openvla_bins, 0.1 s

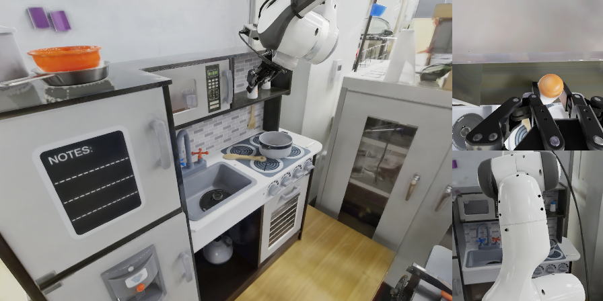R 93 -211 797, -38 43 82, 77 -34 54, 32. Camera 458, -3 -87 -49

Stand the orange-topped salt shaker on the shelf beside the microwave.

128 129 129 128 128 128 0
